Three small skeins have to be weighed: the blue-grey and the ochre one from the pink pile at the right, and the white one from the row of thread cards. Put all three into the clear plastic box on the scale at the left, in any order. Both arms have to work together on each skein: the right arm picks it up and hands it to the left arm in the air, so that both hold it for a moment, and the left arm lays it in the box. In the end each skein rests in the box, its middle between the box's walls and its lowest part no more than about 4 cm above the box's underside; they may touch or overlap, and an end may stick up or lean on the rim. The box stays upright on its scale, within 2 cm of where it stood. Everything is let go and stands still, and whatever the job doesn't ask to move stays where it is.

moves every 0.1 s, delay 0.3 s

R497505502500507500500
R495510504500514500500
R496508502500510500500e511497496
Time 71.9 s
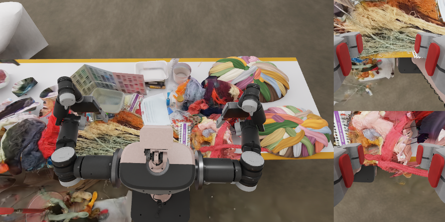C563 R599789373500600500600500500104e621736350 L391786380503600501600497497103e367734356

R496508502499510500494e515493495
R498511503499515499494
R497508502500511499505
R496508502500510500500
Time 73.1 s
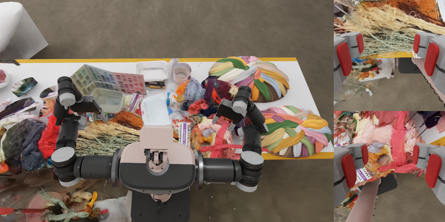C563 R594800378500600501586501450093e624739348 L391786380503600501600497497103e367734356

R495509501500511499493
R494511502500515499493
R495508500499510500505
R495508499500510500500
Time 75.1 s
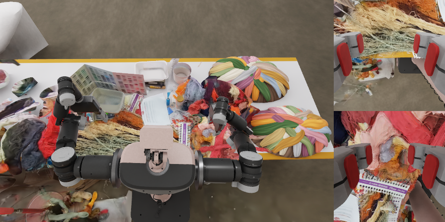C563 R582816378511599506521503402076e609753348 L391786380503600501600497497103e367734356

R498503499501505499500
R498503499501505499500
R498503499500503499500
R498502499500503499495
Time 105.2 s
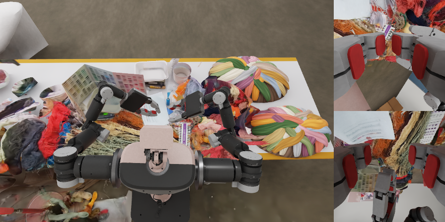C563 R510802397431573502497500400077e589759346 L487799400569572497569434530018e396753354

R510501498501500497490 L491500503502504501500
R512504496500501496490 L490501504502503502500
R512505495500501496500 L489501504502503502500
R512505495500501496500 L489501504502504502500
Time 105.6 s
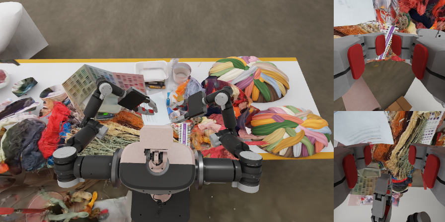C563 R515801396435576503497501400071e590759346 L483798401567574495574436521018e394749357

R513505496500501496500 L489501504502504502500
R512505496500500496500 L490500504502504502500
R512505495500500496500 L490501503502504502500
R511504496500501496500 L491501503502503501500
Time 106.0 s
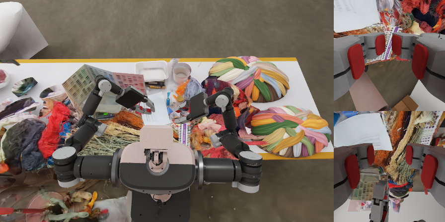C563 R521803394439580503495501400067e591760345 L478799403564577494576437515018e393745358

R511505496500501496494 L491501503502503501500
R512505496501501496494 L491501503502504502500
R512506496501501496500 L491501503502504502500
R512506495500501496500 L491501503502504502500
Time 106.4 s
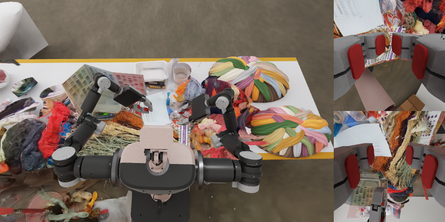C563 R526805392445583504494501400059e592760345 L474800405562578493579439508018e392741360

R512506495500501496500 L492501503502504502500
R512505496500501496500 L492500503503504502500
R512505495500501495500 L491501503503504502500
R508504497500500497500 L494501502501503501500
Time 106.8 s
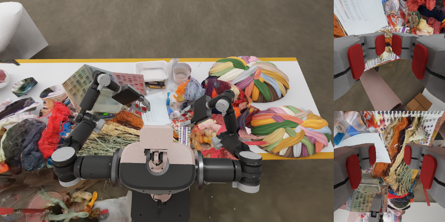C563 R531807390450586505493502400061e593761344 L470800406559580492581441503018e392738361

R507504497500500497494 L494501502501503501500
R511505496500501496494 L492501503502504502500
R512505495500501496500 L491501503502504502500
R512506495500501496500 L491500503502504502500
